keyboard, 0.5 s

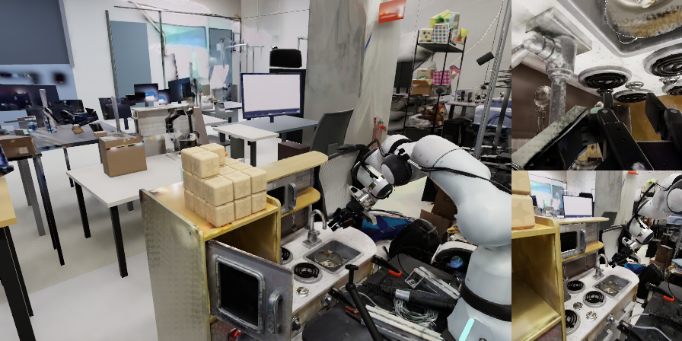R 351 733 1325, -76 62 -18, 20 -5 -98, 37. Camera 863, 0 33 95, 100 0 0

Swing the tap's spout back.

> a17 f1 s3 q2
